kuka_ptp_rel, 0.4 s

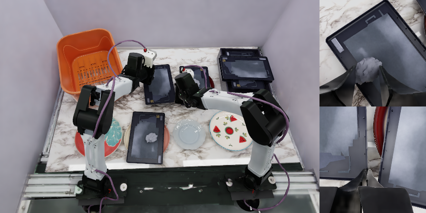R joints 36 112 69 -4 14 31, 400 -35 46, 68 20 -71, 7 -98 -20, 3. L joints -19 120 80 7 11 5, 520 99 73, 71 -45 -54, -52 -86 3, 37. Camera -102 76 851, 49 -2 -87, -4 -100 0

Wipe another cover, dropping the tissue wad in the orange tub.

R: GRIP(0.0)
L: PTP_REL {A1 -6.67, A2 14.32, A3 20.81, A4 -4.84, A5 -13.92, A6 -8.22}
L: GRIP(31.0)
